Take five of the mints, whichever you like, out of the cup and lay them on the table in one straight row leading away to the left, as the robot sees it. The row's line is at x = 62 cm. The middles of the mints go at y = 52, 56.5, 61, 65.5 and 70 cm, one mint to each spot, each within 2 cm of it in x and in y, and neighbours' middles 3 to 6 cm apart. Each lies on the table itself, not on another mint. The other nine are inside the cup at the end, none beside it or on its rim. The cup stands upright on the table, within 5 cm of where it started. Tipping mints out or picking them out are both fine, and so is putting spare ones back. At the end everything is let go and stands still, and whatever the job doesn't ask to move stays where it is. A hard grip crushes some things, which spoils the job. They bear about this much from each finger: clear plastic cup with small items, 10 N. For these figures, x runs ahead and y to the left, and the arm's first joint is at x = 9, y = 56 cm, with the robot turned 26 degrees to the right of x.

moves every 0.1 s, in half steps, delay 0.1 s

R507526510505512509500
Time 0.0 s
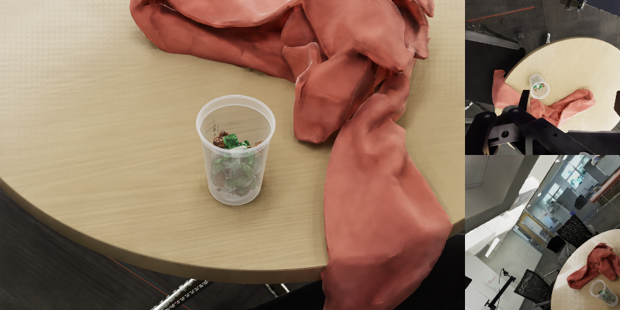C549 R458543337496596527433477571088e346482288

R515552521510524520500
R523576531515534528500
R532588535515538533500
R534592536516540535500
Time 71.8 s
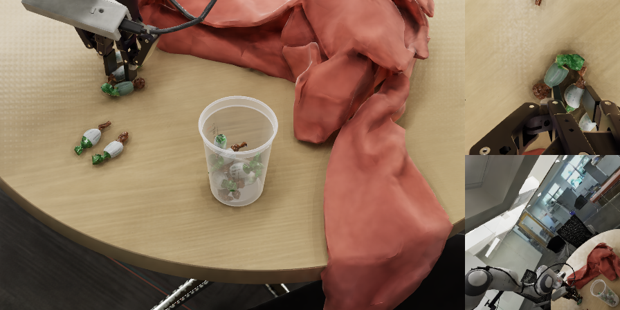C549 R461691456502600496411503545029e414543391

R499504512505496502500
R500504509505496502500
R502504508505496502500
R502504504
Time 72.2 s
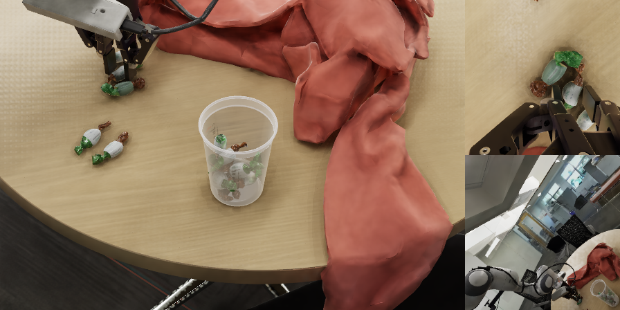C549 R461691457501600498410502544029e414543391

hold
hold
hold
hold
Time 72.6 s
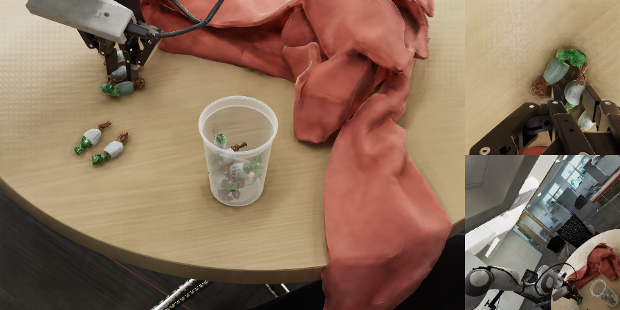C549 R461692458501600499410501543029e415544390

hold
hold
hold
R500498500500500500470
R500498500500500500470
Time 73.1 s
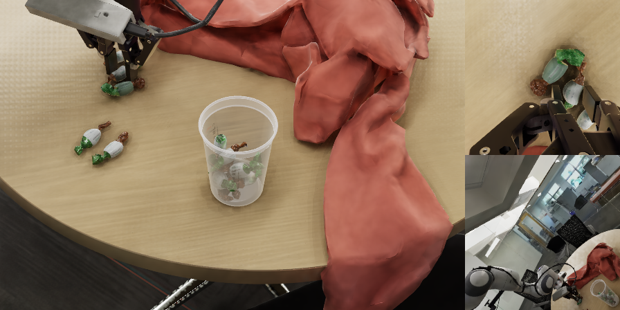C549 R461692458500600499410501543027e415544390

R500498500500500500473
R500498500499500498481
R500498500499500498481
R500498500499500498481
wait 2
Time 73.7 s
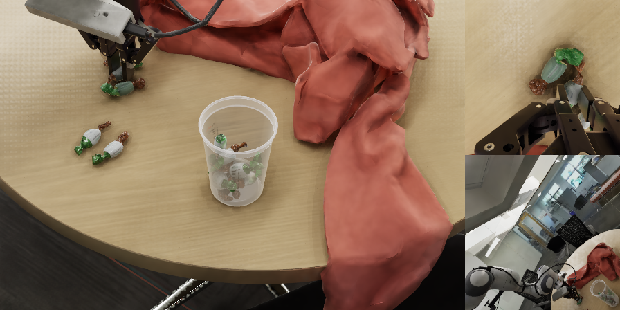C549 R461692458500600500410501543019e415544391

hold
R503498496
R502476495
R499454494
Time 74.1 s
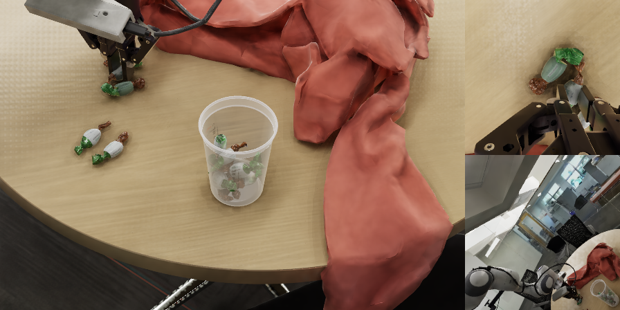C549 R461691458501600499409501542019e414543391

R482446469
R463446440499504503490
R450452420
R440462405
